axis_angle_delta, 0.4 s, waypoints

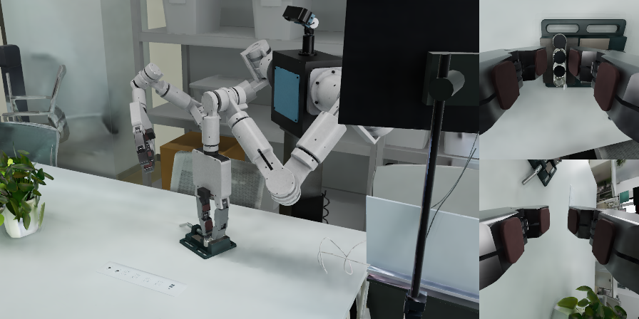R 607 -87 194, 10 86 -51, 40 43 81, 38. L 462 267 65, 0 0 -100, 31 -95 0, 41. Camera 903 1738 885, -32 -88 -34, -94 34 0

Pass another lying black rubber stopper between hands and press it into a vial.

right position: 0.0 0.0 0.0; rotation: -0.91 -0.42 -0.03 0.2; gripper: 3.7
left position: 0.0 -0.2 1.2; rotation: -0.50 -0.87 -0.03 0.6; gripper: 2.9
